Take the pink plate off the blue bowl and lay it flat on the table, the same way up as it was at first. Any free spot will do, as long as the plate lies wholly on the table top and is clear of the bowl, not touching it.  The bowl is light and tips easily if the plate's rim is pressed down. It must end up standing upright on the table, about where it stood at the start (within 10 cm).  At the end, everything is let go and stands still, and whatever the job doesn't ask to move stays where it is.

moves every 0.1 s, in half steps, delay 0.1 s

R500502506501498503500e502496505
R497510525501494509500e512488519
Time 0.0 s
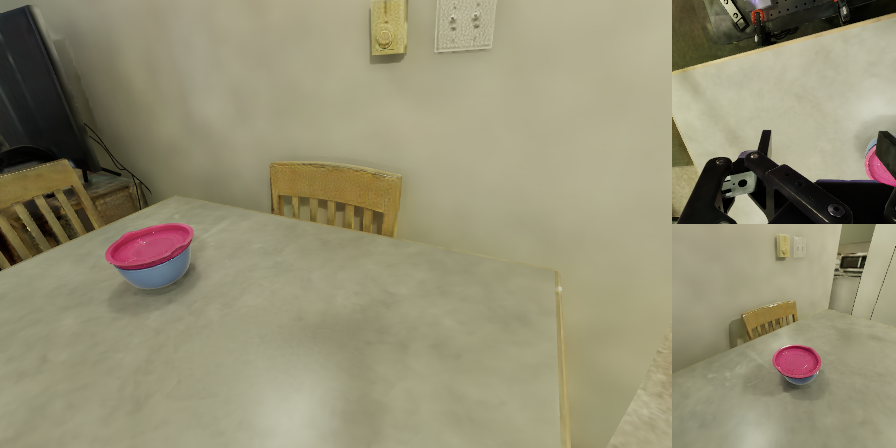C527 R387492321517598489429520567087e341438215

R495522554503486520500e527476540
R492536589505478532500e546462569
R496548623507472543500e567452600
R500562652511468551500e585448631
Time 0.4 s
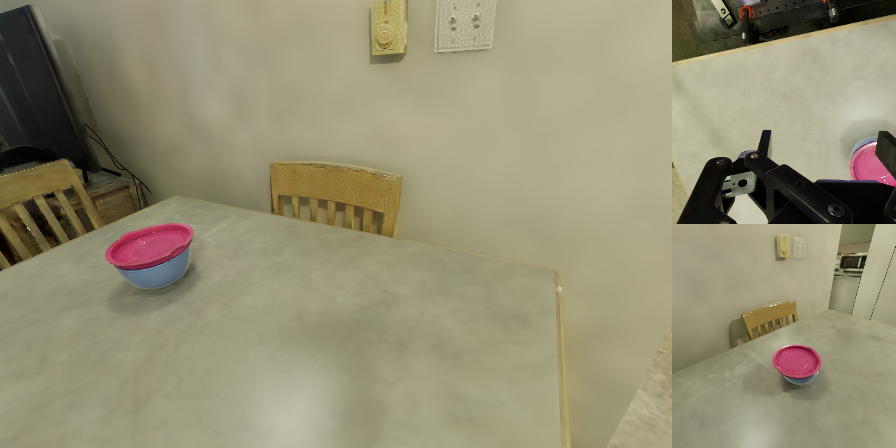C527 R385498331505600493420508560087e347434223

R507576674513468556500e601450656
R518594689517470558500e612462678
R532612696521474557500e619478693
R547632698522480553500e622500703
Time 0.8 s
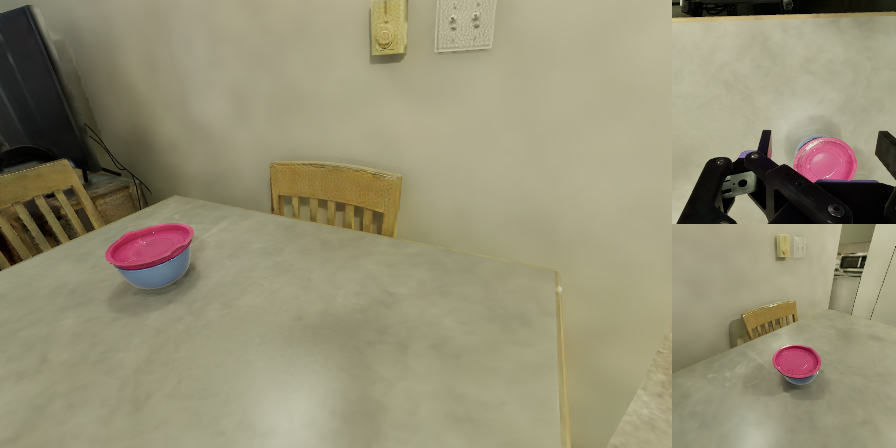C527 R387510353481598500415483549087e358430241

R562652691525484548500e621522704
R575668679526490540500e616544702
R586682661525496531500e607564692
R593688638522500521500e596578676
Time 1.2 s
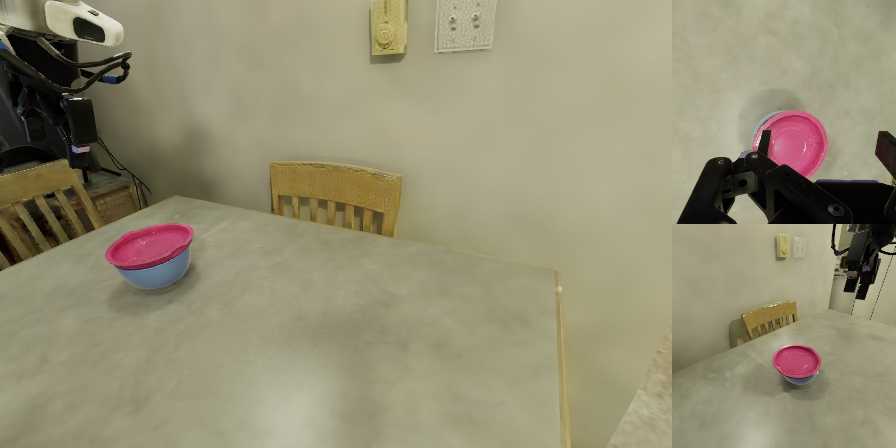C527 R397535377459591510419459542087e374433267

R594686613520502514500e585588654
R591674588519504507500e570588631
R580652567516504502500e556582607
R567620549513502499500e540568580
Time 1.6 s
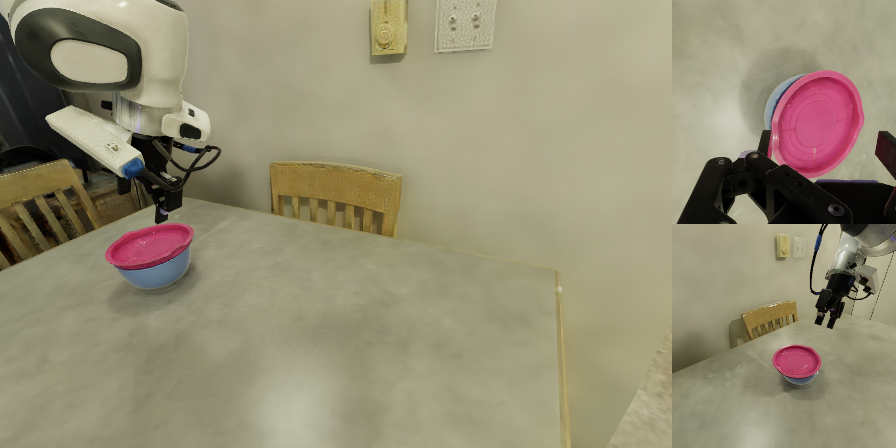C527 R410564388454587518423451540087e385444287

R546578537510502497500e524550554
R527536530507500498500e512528530
R514506525507500498500
R507492522507500498500
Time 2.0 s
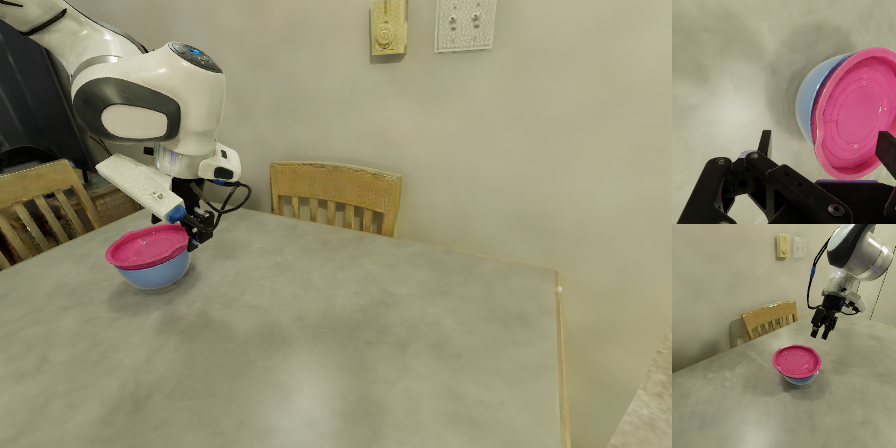C527 R415575391455587520423450540087e390450295

R504488517505500498500
R502492511
R503494510
R502496507
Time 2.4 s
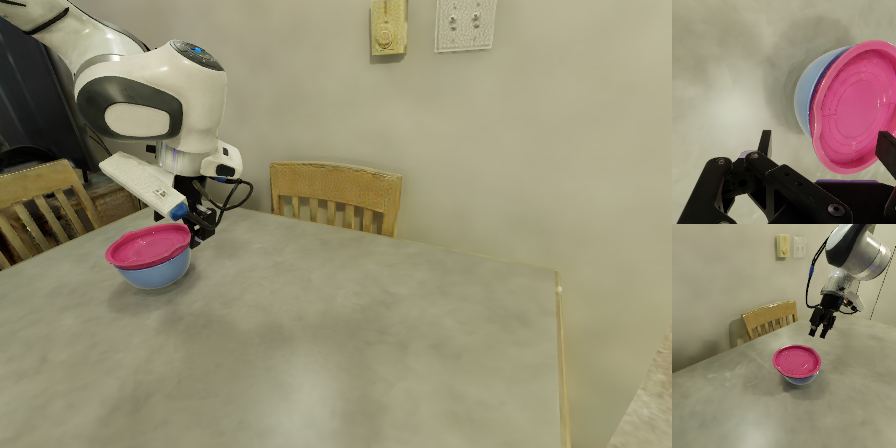C527 R415574392455587521423450539087e390451295

R503498503
hold
hold
hold
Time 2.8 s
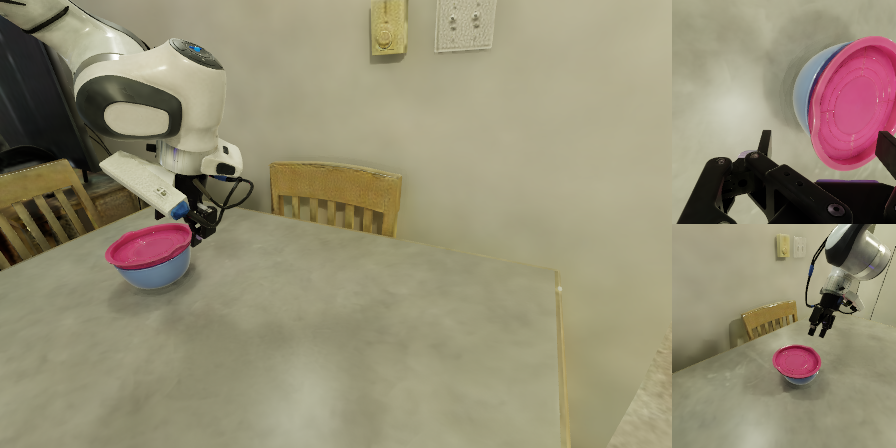C527 R416573393455587522422450539087e389451296

hold
hold
R493516506500500500482
R486534514500500500482
R478552517500500500467
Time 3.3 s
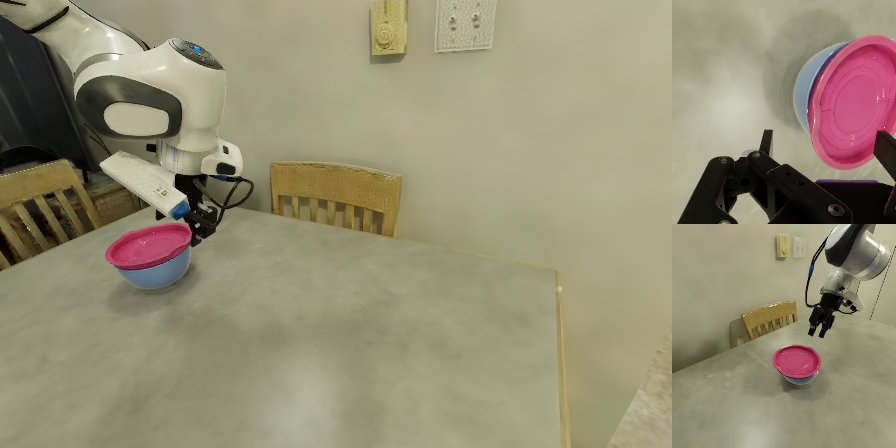C527 R415574394456587522422450539075e389451296

R473564520500500500476
R474562518499500502471
R477552517499500502481
R484536515501500503489
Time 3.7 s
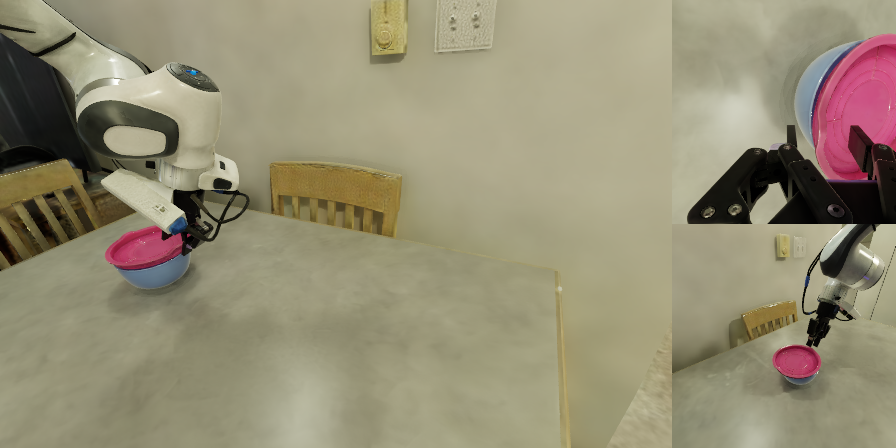C527 R411582395456587522422451539039e389454299

R490524515
R495512513
R498506512
R498504510502500501491
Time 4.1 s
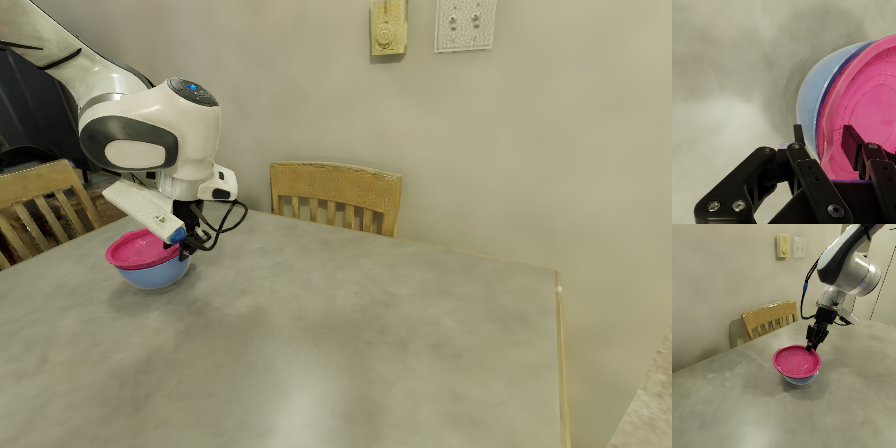C527 R410585396456587522422450539037e389456301

R498504510502500501491
R496506509500500500487
R496506509500500500494
R497506507499500502473
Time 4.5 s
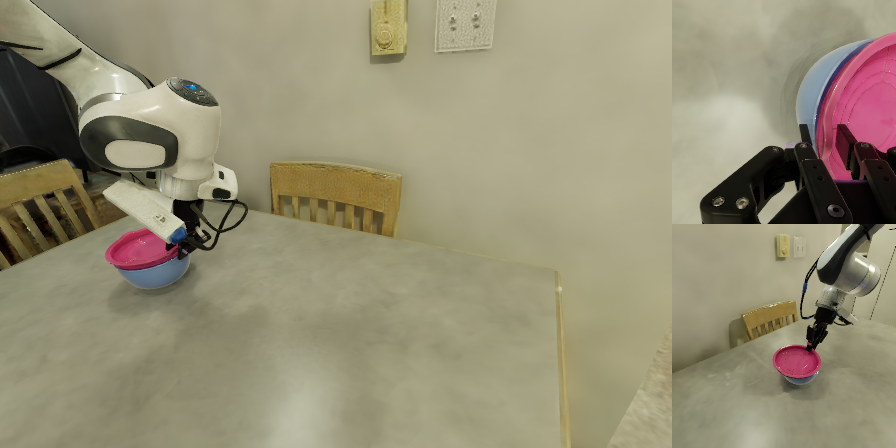C527 R410585396456587522422450539022e389456301

R498506506499500502477
R501504503499500502480
R502502501499500502488
R503502499499500502488
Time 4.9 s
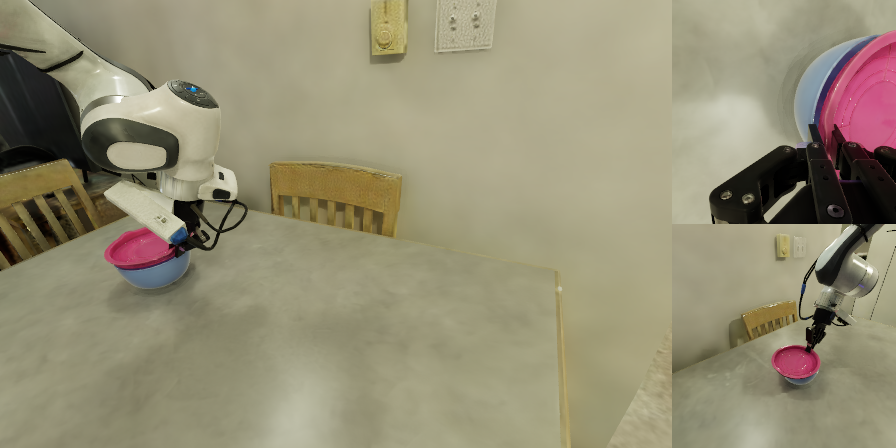C527 R410586397455587522422450538011e390457302

R501502496500500500488
R501492496
R500484496
R500468496
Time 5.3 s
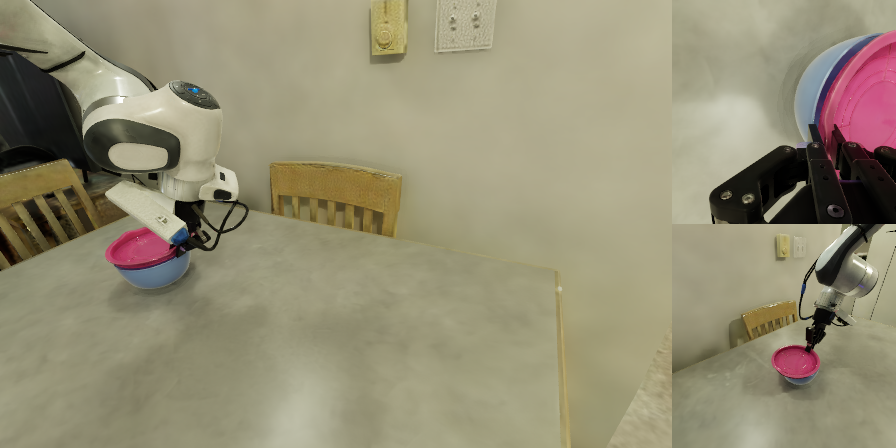C527 R410586397455586523423450539011e390457302

R500454496
R498438493
R495428490
R493438485
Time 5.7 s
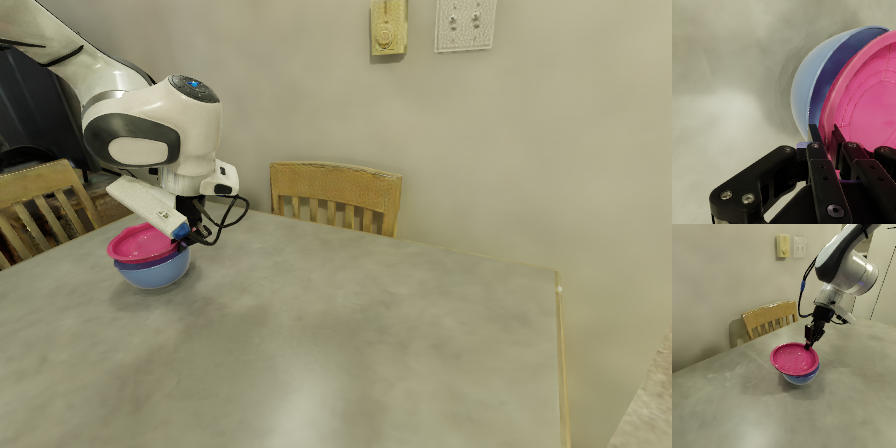C527 R411581400456586525422449537011e389456301

R495452479493500502490
R495468474493500502490
R495480474493500502490
R495482474494500500490
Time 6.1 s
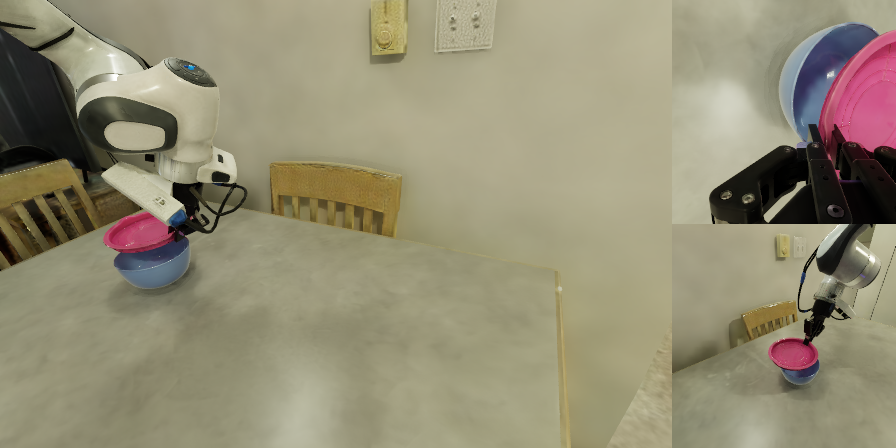C527 R411578400455586525423449537011e389454299

R494482476494500500490
R495482479
R494486483
R494490487
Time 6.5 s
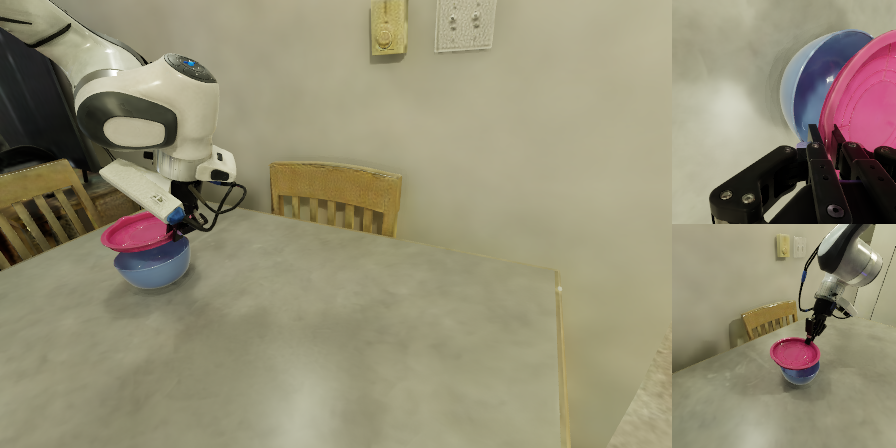C527 R411576398455586523423450539011e389453298

R496496494
R496502499
R499504502
R501506503
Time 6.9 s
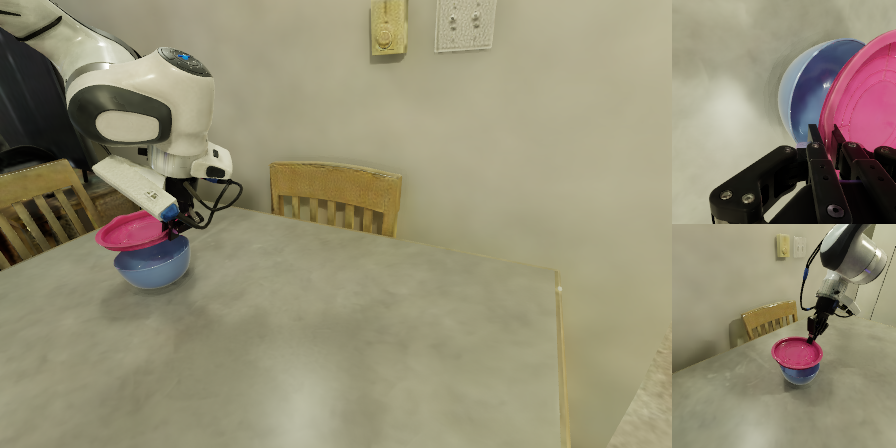C527 R410575396455587522423450539011e388452297

R503504503
R504504506
R504504506
R502504505
R502504505
R502504505
R526504495
R548502482
R572502469
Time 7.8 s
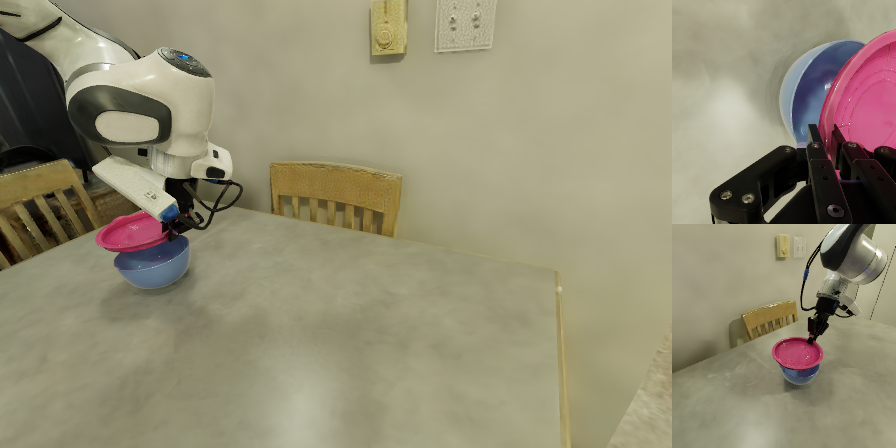C527 R412575396456587522423451540011e388451297

R584502459499498502490
R583500457500494504490
R585500457500494504490
R584500459502492505490
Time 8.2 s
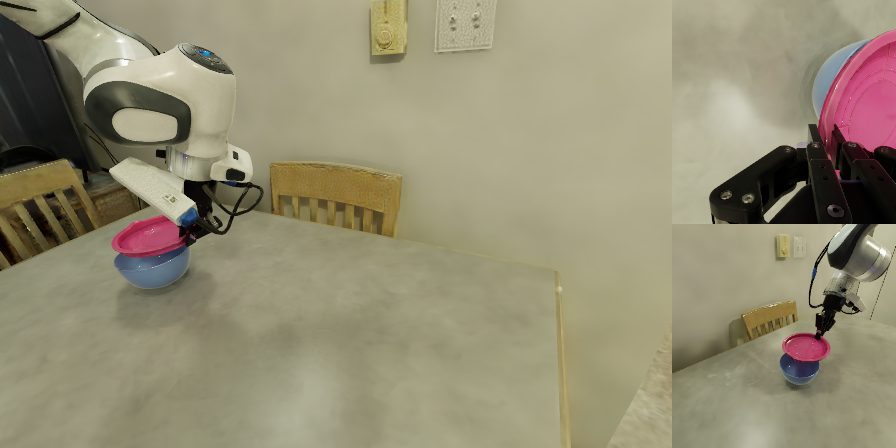C527 R424575389457588522423452542011e392452295

R583502461502492505490
R562504472502492505490
R564504473502492505490
R568506472503492503490
